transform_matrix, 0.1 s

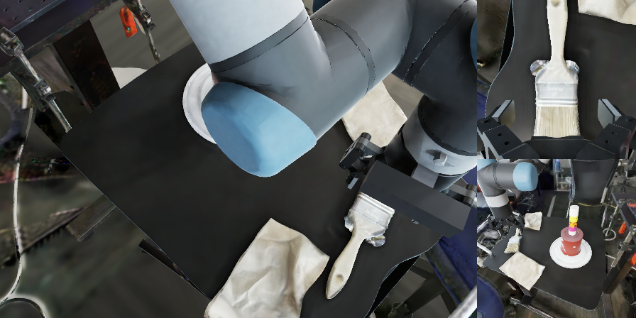R 719 79 65, 0 0 -100, -99 -17 0, 85. Camera 691 -188 541, -30 34 -89, 75 66 0
matrix: 0.171 -0.985 0.001 0.719 -0.985 -0.171 0.000 0.079 0.001 -0.001 -1.000 0.065; gripper: 0.085

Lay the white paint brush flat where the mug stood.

matrix: 0.173 -0.985 -0.003 0.718 -0.985 -0.173 0.004 0.078 -0.004 0.002 -1.000 0.059
